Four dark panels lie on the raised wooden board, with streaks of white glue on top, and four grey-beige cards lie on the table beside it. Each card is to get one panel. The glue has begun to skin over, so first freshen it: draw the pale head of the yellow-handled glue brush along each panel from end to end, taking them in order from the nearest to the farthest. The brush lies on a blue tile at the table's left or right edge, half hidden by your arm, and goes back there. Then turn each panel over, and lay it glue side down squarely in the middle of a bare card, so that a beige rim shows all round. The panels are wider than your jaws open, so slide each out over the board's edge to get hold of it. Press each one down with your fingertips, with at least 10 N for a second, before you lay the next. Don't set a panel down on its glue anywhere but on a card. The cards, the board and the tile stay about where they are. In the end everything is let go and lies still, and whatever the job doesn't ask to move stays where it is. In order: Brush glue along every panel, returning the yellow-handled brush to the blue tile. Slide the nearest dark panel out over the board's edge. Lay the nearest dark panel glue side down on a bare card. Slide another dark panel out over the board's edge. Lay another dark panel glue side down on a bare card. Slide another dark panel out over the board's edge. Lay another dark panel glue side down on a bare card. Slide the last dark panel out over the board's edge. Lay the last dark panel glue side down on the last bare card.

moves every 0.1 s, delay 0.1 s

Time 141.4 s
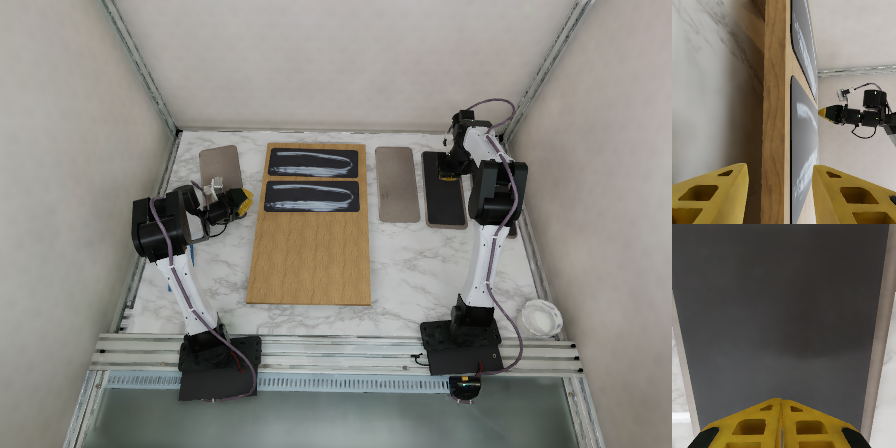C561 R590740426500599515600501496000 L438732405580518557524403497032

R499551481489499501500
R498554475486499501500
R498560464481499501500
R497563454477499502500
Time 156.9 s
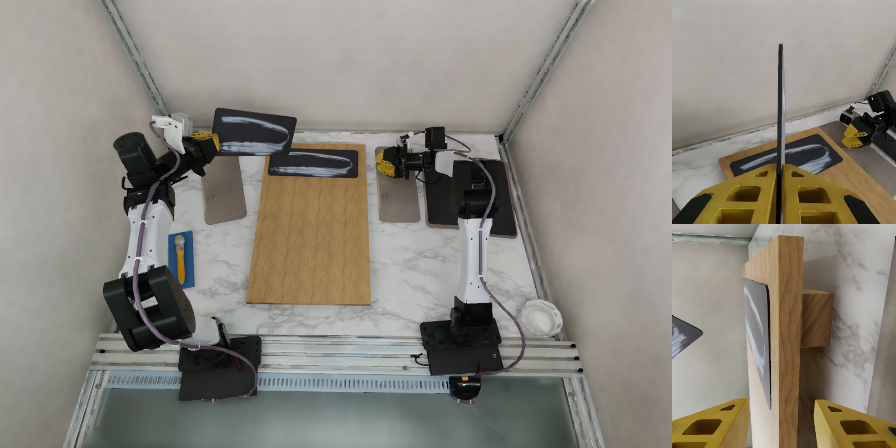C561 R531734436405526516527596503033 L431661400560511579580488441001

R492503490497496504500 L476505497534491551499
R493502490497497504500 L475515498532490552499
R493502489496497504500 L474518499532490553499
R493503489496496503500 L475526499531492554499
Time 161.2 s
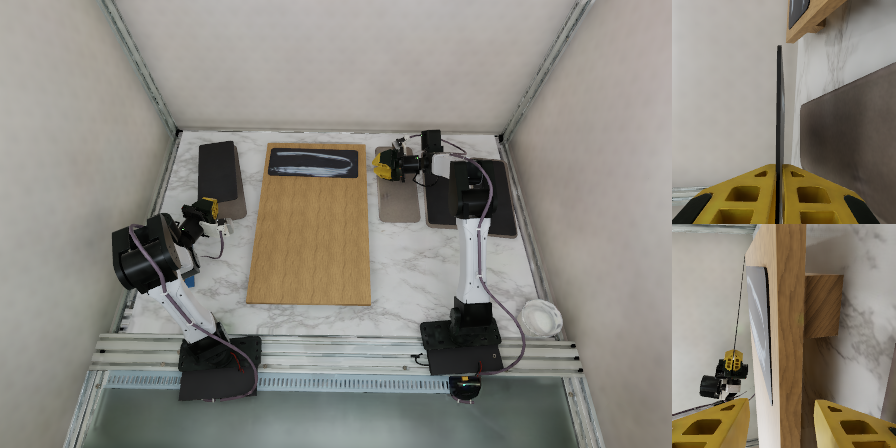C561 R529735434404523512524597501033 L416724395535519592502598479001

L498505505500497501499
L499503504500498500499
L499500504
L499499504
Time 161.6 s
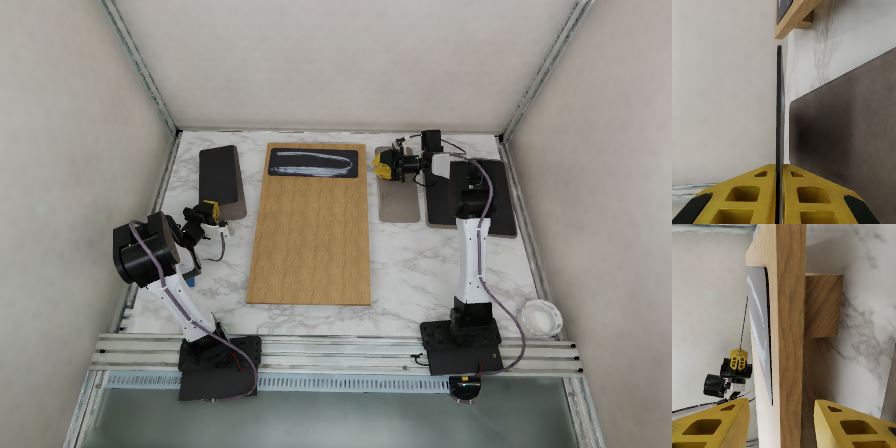C561 R529735434404523512524597501033 L415727395534521592502597477001

L499498504
L499498504
L499498504
L499498504
L499498504
L500499503
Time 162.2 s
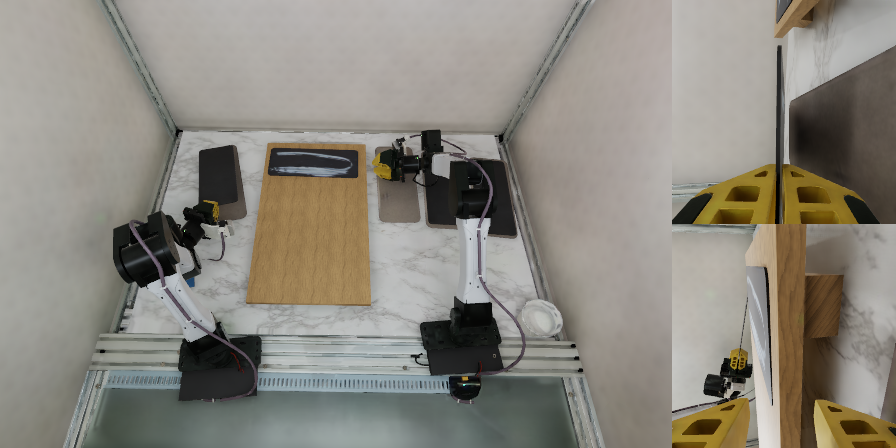C561 R529735434404523512524597501033 L415727395533521592502597478001

L500499502
hold
hold
hold
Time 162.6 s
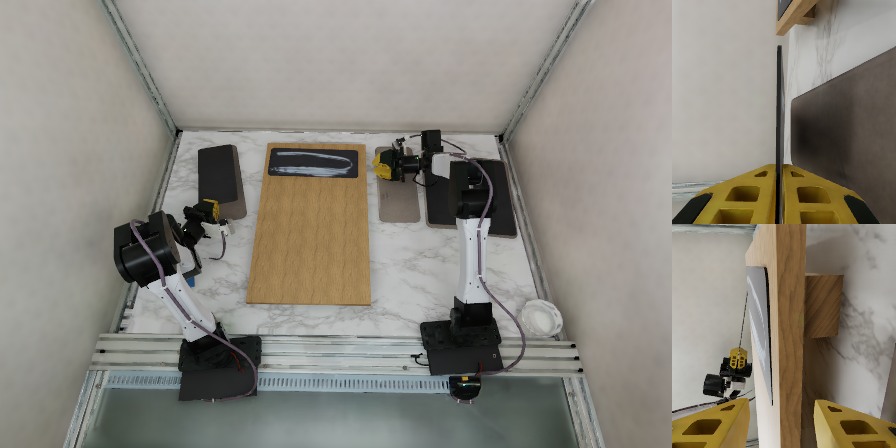C561 R529735434404523512524597501033 L415726396532520592502597478001

hold
hold
L502500500
L503501500
L503501500500501499499
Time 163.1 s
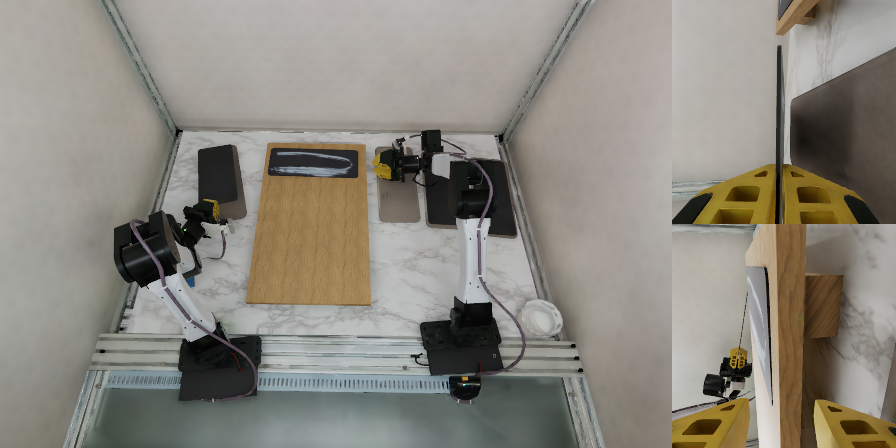C561 R529735434404523512524597501033 L415726396532520592503597478001

L502501500
L501502499
L502501500
hold
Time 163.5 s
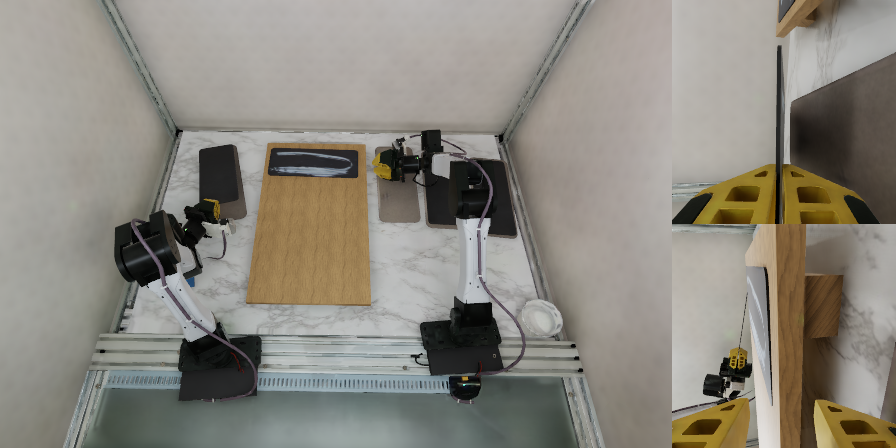C561 R529735434404523512524597501033 L416726396533520592503597478001

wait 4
L500501499
hold
L500502499
L500503499
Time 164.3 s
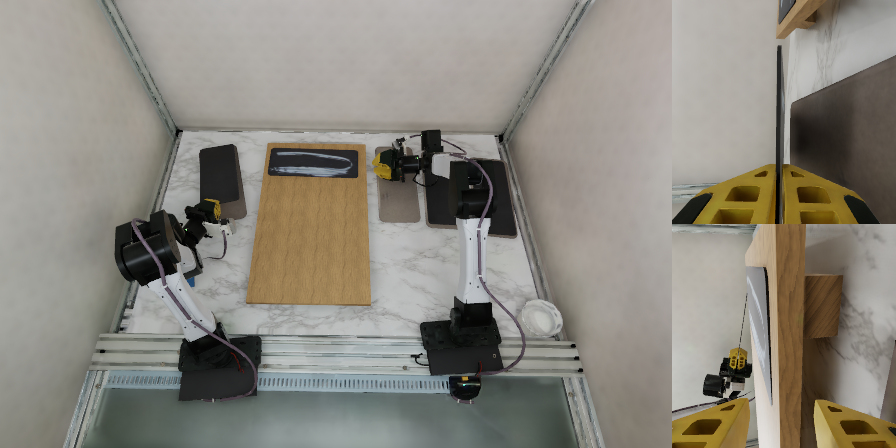C561 R529735434404524512524597501033 L416726396533520592503597478001

L500505499498500500499
L499505499
L499506499497500500499
L499508500496500499499
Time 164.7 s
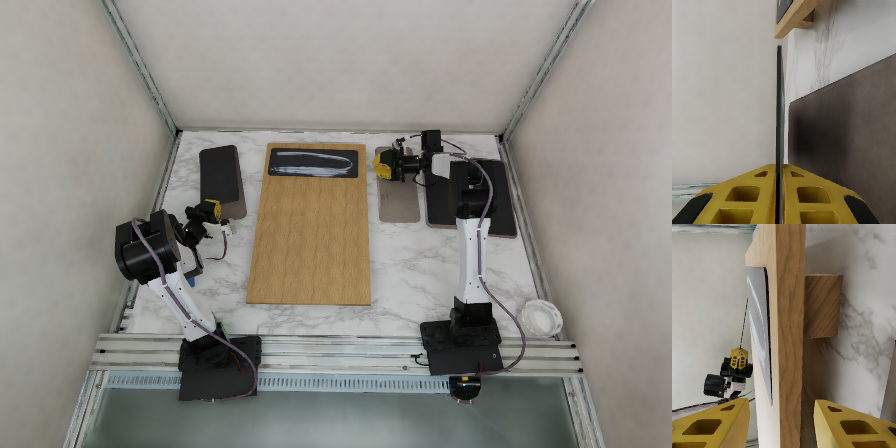C561 R529735434404524512524597501033 L416727396533520592503597477001

L499509500496500499540
L499510499495500499540
L500513497493500498528
L501514496491501498505
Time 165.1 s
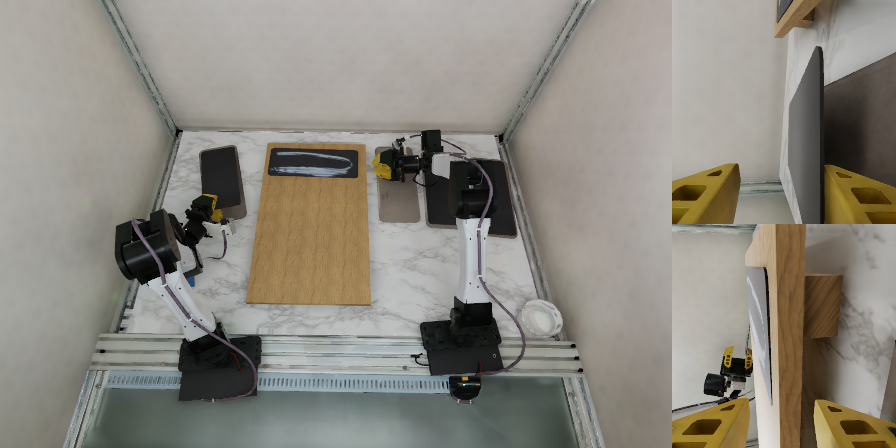C561 R529735434404524512524597501033 L416727396533521592503597477041

L502520493485501496500
L503524491479502495500
L503523489474503494500
L503519488470505494500
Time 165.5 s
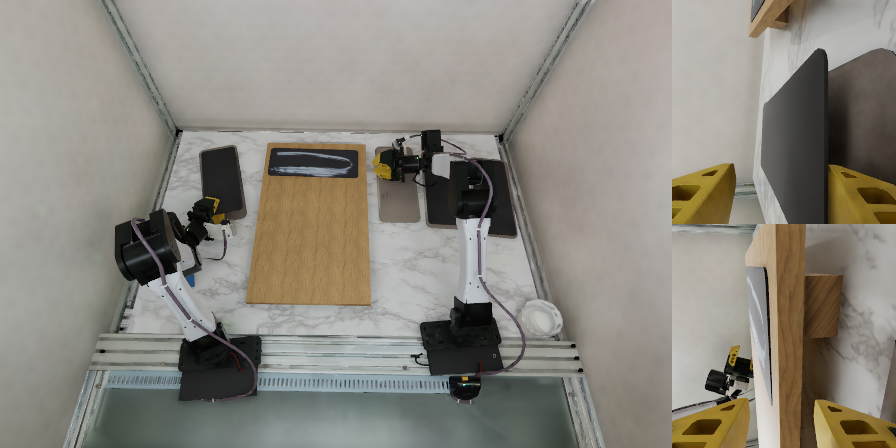C561 R529735434404524512524597501033 L416733396535531588508593464044

L502514489472505495500
L502513488474505495500
L503510488480504496500
L501505490487503498500
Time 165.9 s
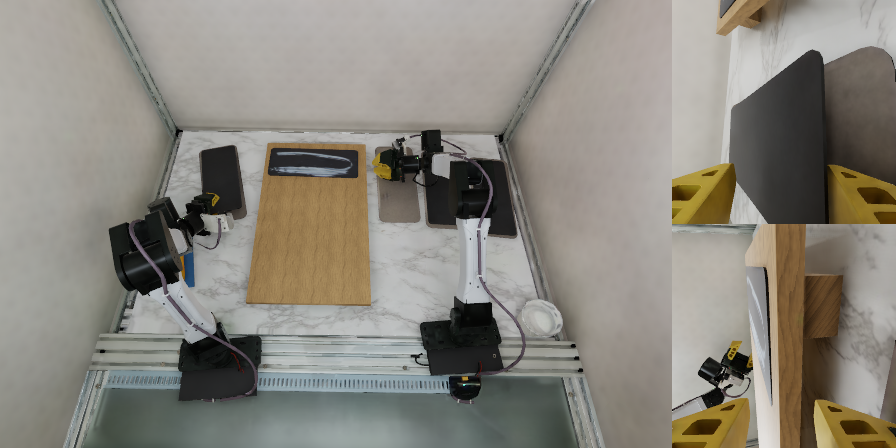C561 R529735434404524512524597501033 L416734397540547579509584446044

L501501490492502499500
L501499491495501500500
L501497492497501500500
L500495494
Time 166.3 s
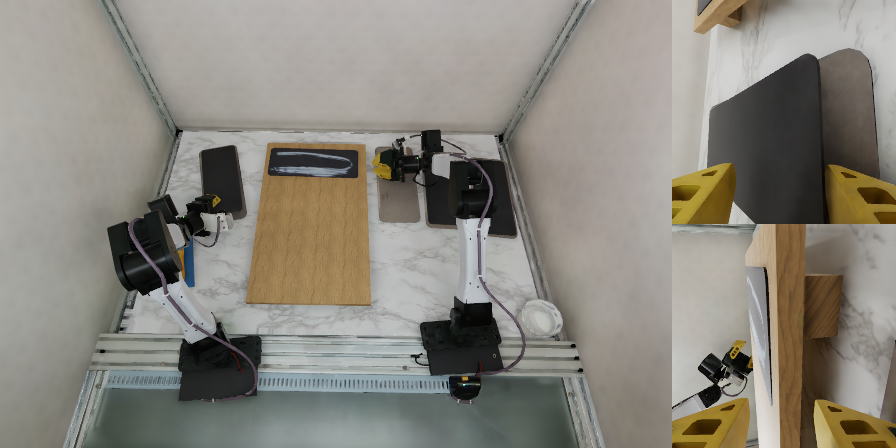C561 R529735434404524512524597501033 L416736396541552575509579440044

L500494494
L500494494
L500494495
L500496496
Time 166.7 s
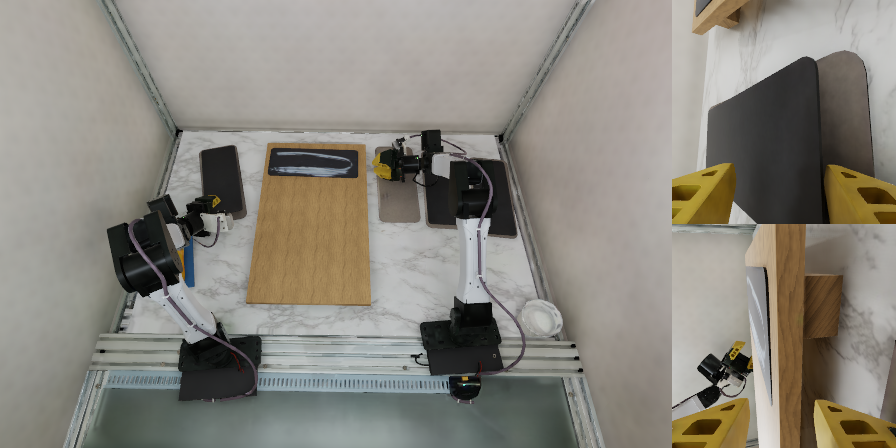C561 R529735434404524512524597501033 L416735396541553574509579439044

L501499497
L501501499
hold
hold
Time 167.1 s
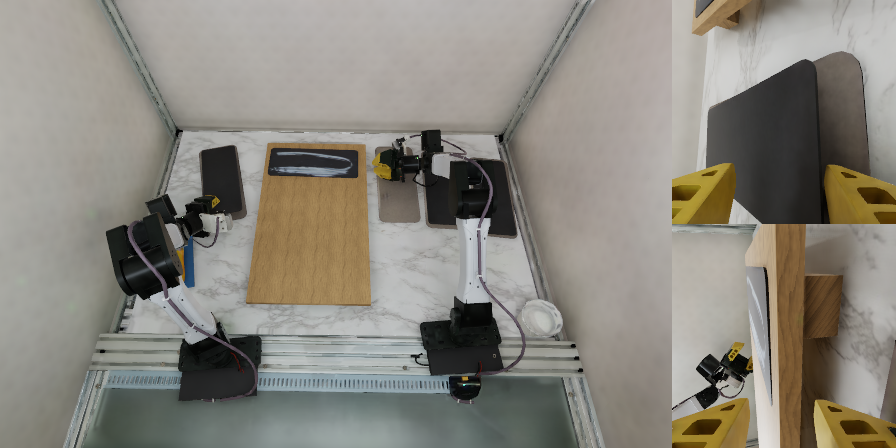C561 R529735434404524512524597501033 L416734395541553574509578438044

hold
L501501498498501499500
L502503496496501498500
L503504493493501498500
L504505490490502497500
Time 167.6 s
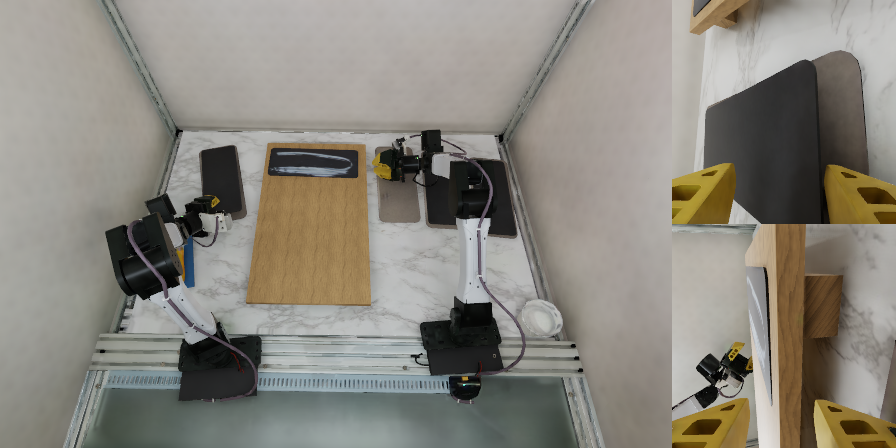C561 R529735434404524512524597501033 L416735395542555573509577437044

L506504484489502497500
L506503479488502497500
L509503473488501497500
L511503471488500497500
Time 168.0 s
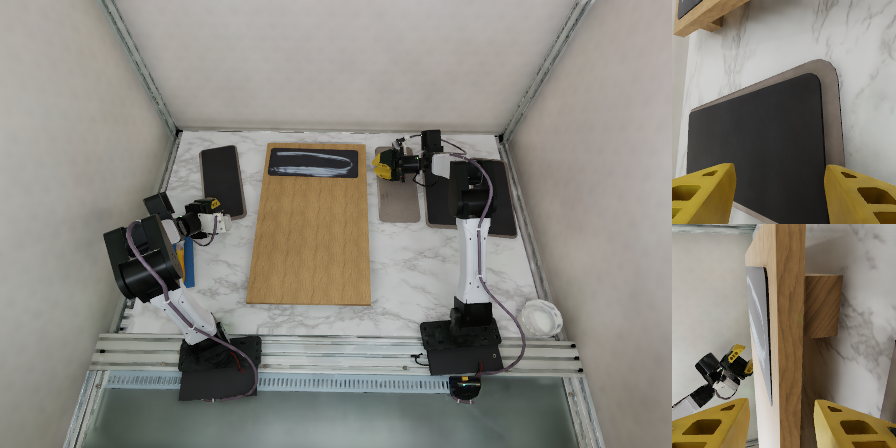C561 R529735434404524512524597501033 L417734391544560567509571430044

L507497478490497497500
L504494484490493496500
L497495497488481494500
L491495509485471491500
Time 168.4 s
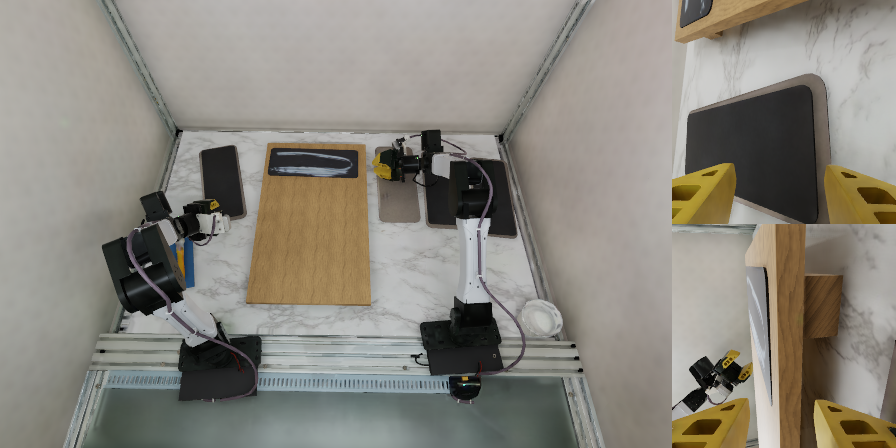C561 R529735434404524512524597501033 L418729388543562565512568428044

L489505518479457487500
L489512524475448483500
L488516525473442483500
L485519524471438483500
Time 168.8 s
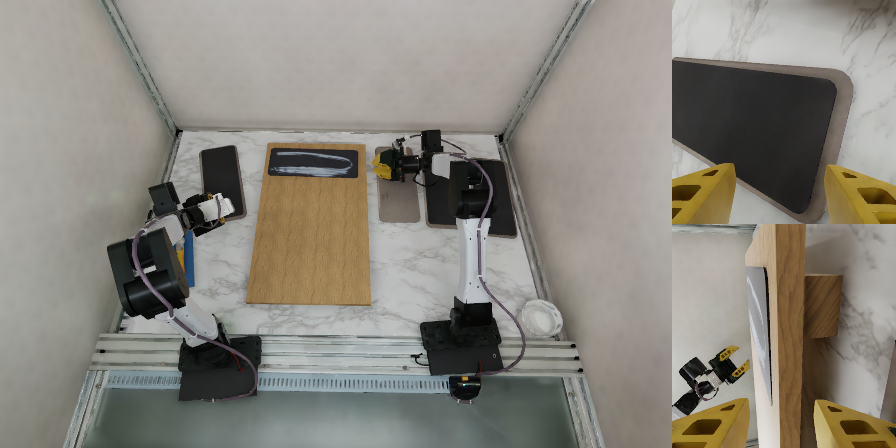C561 R529735434404524512524597501033 L417728393528570565544551426044

L485527520468437483460
L486532515466436483460
L488534511466437484478
L489534507466437486500
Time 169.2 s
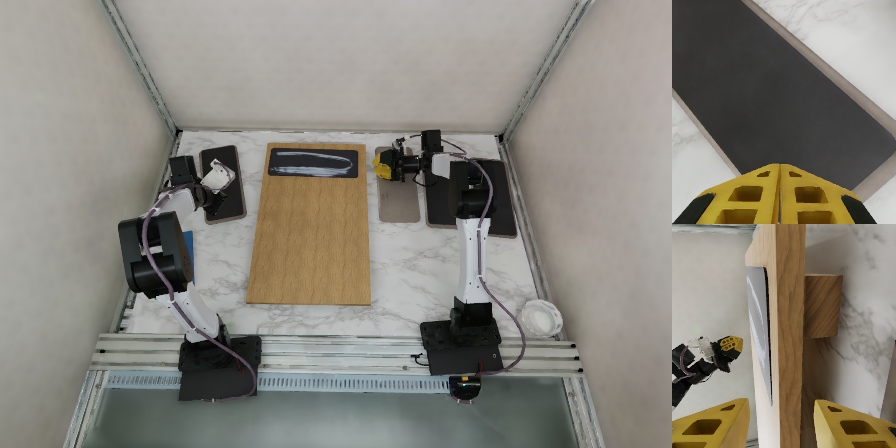C561 R529735434404524512524597501033 L415729405507583555584524452000

L491533507467440487500
L493533507468444489500
L495534507473454492500
L496536506478464494500
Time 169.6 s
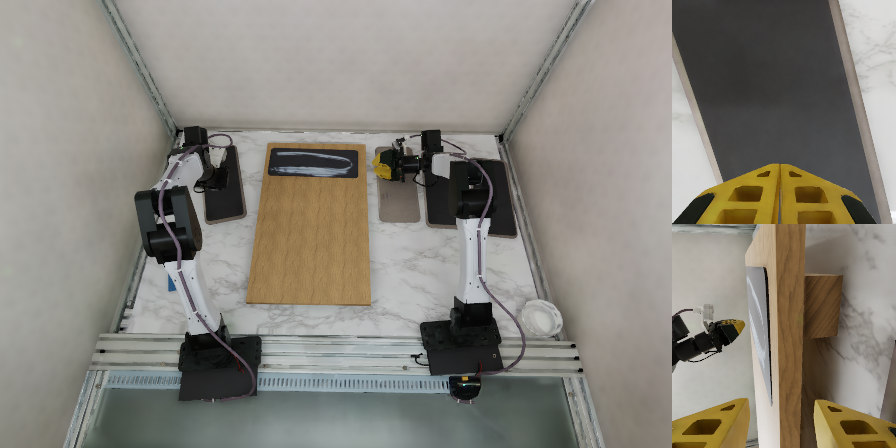C561 R529735434404524512524597501033 L413731418498594534600503498000

L498540501483476497500
L498542501488486500500
L499543496490492502500
L500542495492496502500
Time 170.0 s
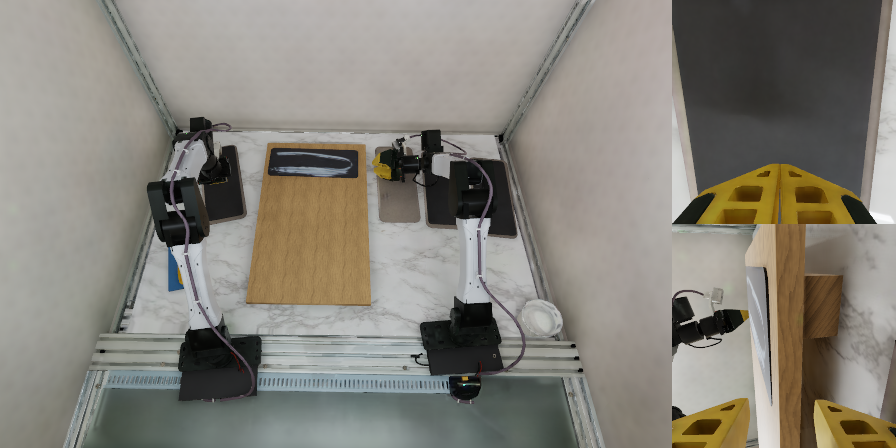C561 R529735434404524512524597501033 L411738423498597524598498520000

L501541488490497502500
L503542481488498502500
L505548469483498501500
L508555456478499500500
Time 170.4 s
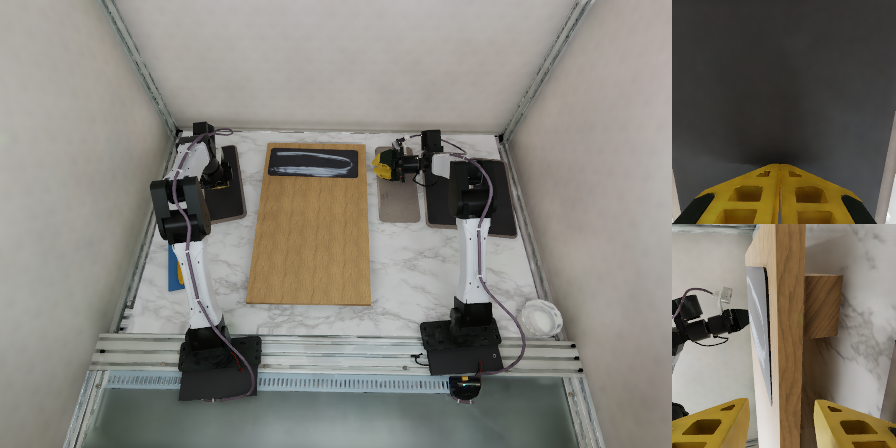C561 R529735434404524512524597501033 L411742422498598521598498521000

L510564444472499499500
L513576431466499497500
L515585419461499496500
L517594408456500495500
L517597406455500496500
L517600401453500495500
L517601401452500495500
L517601401452500495500
L517600401453500495500
L517596402454500495500
L517596402454500495500
L517599402453500495500
L517597404454500496500
L516594407455500496500
L514585417460499497500
L513580426464499497500
L509564443472499499500
L506548460480499501500
L504528476488499502500
L502509489495499503500
L506489495498500502500
L509469501502501500500
L517451508506503499540
L524436517512504498540
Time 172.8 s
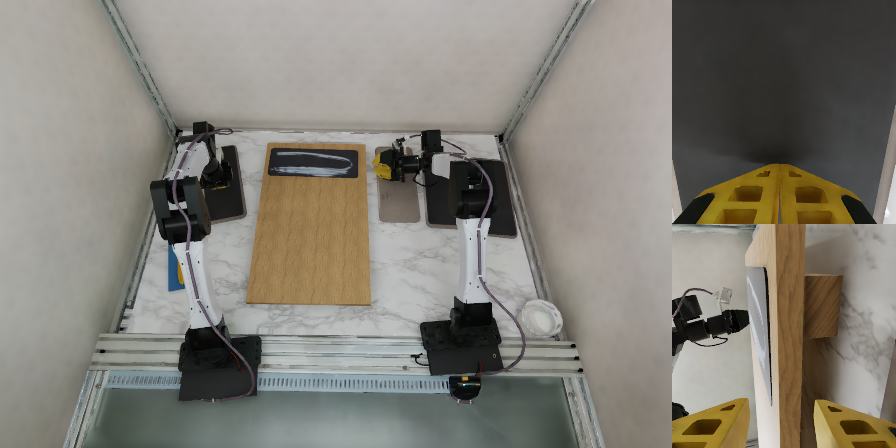C561 R529735434404524512524597501033 L412740422498598520598497521007

L541439525517506495525
L553451529519507493500
L567472532519508492500
L574484540521509491500
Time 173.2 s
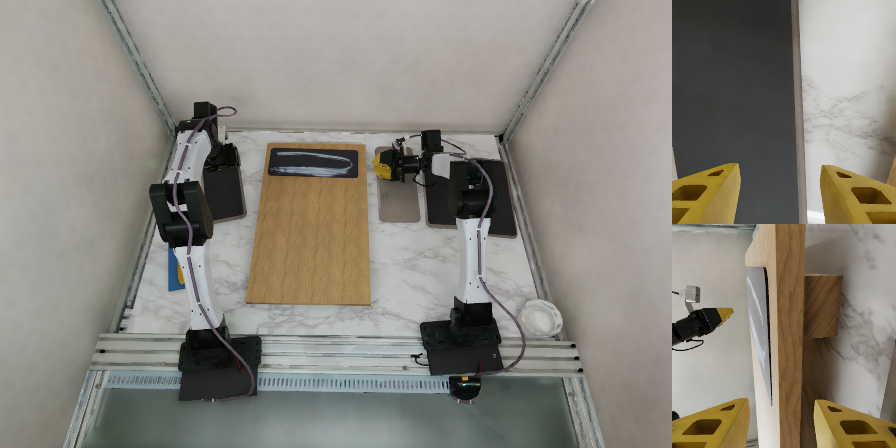C561 R529735434404524512524597501033 L422722429504593535599490514040

L574498539521509491500
L571505537520509491500
L556516529517507492500
L543523524514505493500
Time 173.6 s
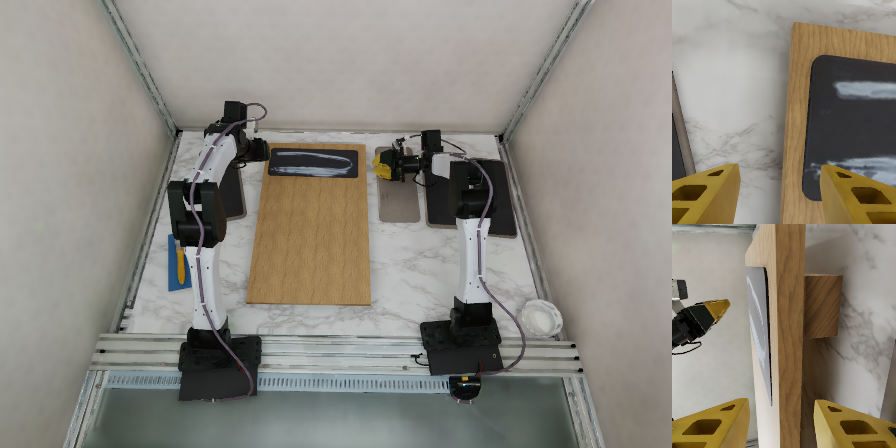C561 R529735434404524512524597501033 L444722437517586548598481499040

L524526516509502496500
L512524511505500498500
L504515509504499499500
L501511506
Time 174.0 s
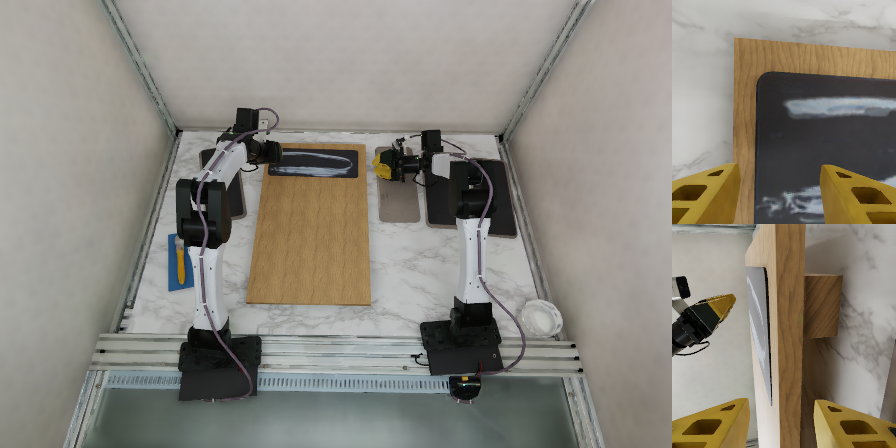C561 R529735434404524512524597501033 L451725440522581554597478494040

L501513503
L503513502
L503513502
L503513502
L503513502
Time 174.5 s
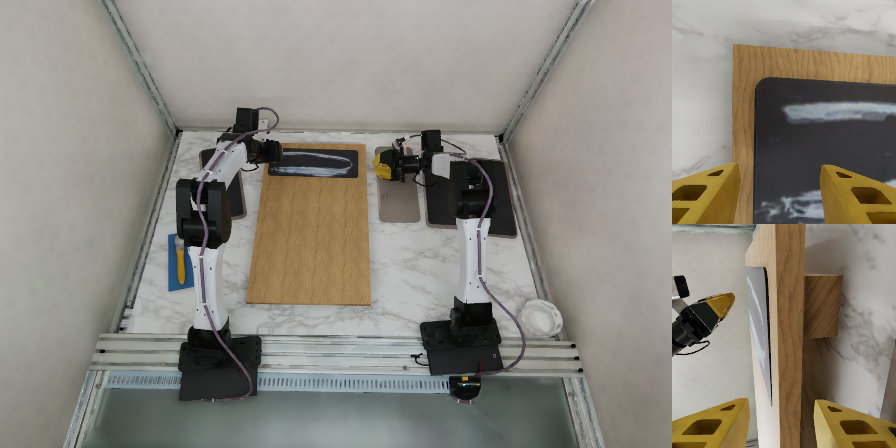C561 R529735434404524512524597501033 L452725440522581555597478494040

L503512502
L502509503
L501507502
L500507501
